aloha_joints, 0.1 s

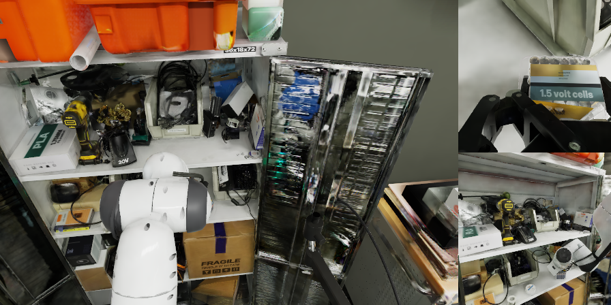R joints -5 38 5 -104 -107 147 -49, 737 -60 83, 62 -48 -62, -61 -79 0, 66. Camera -164 -149 1011, 79 -3 -61, -5 -100 0
[-0.090, 0.668, 0.092, -1.822, -1.867, 2.572, -0.856, 0.79]

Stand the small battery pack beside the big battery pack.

[-0.091, 0.647, 0.095, -1.831, -1.872, 2.591, -0.875, 0.32]
